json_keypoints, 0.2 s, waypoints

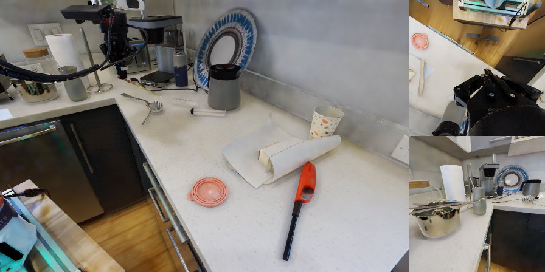R 438 -44 226, -9 -1 -100, -8 100 0, 7. Camera 71 -605 410, 68 47 -56, 56 -83 -2
{"arm": {"points": [448.4, -42.6, 345.1, 438.6, -57.1, 225.6, 436.4, -30.7, 225.6]}}

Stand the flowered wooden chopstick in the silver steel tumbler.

{"arm": {"points": [475.7, -6.3, 369.4, 452.7, -14.9, 251.5, 454.1, 5.4, 251.5]}}
